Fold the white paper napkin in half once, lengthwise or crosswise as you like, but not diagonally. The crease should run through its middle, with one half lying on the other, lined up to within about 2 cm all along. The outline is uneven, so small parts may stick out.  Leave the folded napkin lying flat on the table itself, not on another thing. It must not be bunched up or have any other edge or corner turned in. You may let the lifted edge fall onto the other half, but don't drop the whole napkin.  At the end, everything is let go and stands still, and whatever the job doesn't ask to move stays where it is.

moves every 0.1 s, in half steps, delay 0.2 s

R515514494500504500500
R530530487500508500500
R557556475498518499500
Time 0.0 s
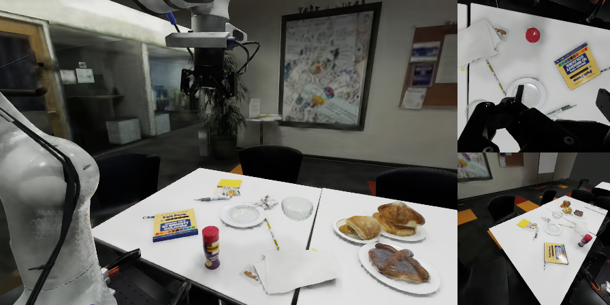C516 R485517399492600503407491536087e408449310

R579578466499524497500
R597596457497532497491
R605608454497536497491
R607612453495538496484
R609614453495540496492
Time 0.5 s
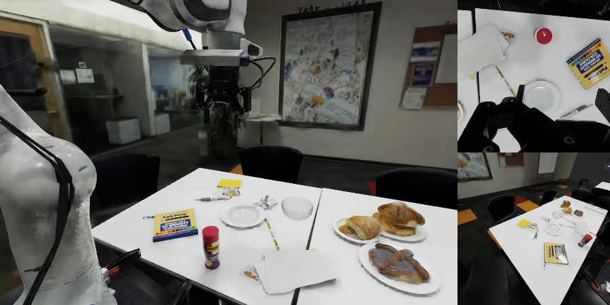C516 R496528395492600504412491546082e411448314

R609614453495540496482
R609614453495542496490
R609616453492544497480
R609616453492544497489
R610616458494546498481
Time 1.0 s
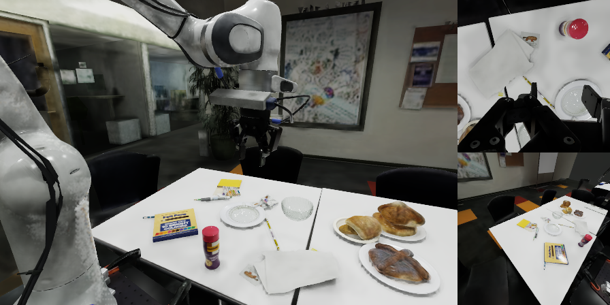C516 R515549386494600505425493566058e421446324

R611616460496548499490
R613616461496552499486
R615618461494554498495
R614620463492556497500
R612622463492558497500
